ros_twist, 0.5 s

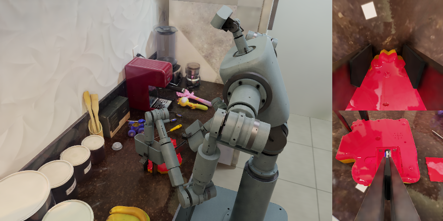R 280 85 45, 64 34 -69, 47 -88 -1, 0. L 363 223 15, 1 1 -100, 96 -27 0, 48. Camera -27 995 948, 31 -77 -56, -93 -37 0

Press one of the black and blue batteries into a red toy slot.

right_twist: {linear: {x: -0.005, y: -0.004, z: 0.017}, angular: {x: 0.00, y: 0.02, z: -0.01}}
right_gripper: {position: 0.000}
left_twist: {linear: {x: 0.000, y: 0.000, z: 0.000}, angular: {x: 0.00, y: 0.00, z: 0.00}}
left_gripper: {position: 0.003}
